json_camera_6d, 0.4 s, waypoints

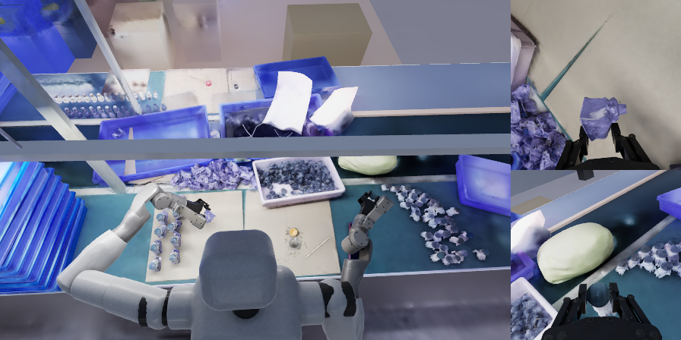R 474 105 1123, 52 -57 63, 81 57 -15, 28. L -208 178 1173, 52 33 79, -54 84 0, 30. Camera 1209, 0 -53 -85
{"right": {"position": [0.474, 0.105, 1.123], "rotation": [0.275, -0.592, -0.758, 0.806, 0.572, -0.154], "gripper": 0.028}, "left": {"position": [-0.208, 0.178, 1.173], "rotation": [0.664, 0.422, -0.618, -0.538, 0.843, -0.003], "gripper": 0.030}}

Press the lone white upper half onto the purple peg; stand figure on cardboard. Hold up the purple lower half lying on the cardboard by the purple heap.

{"right": {"position": [0.391, 0.076, 1.117], "rotation": [0.071, -0.726, -0.684, 0.980, 0.180, -0.089], "gripper": 0.000}, "left": {"position": [-0.198, 0.191, 1.141], "rotation": [0.674, 0.049, -0.737, -0.256, 0.951, -0.171], "gripper": 0.000}}
